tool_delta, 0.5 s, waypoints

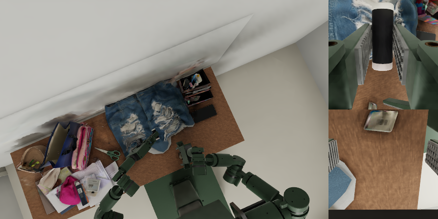R 96 1388 -137, -16 97 -17, 28 -12 -95, 84. L -48 1310 -12, 45 73 51, 68 -65 34, 20. Camera 1458, 0 100 10, 100 0 0

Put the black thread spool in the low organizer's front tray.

R497493496500497499501 L470535500492496502495
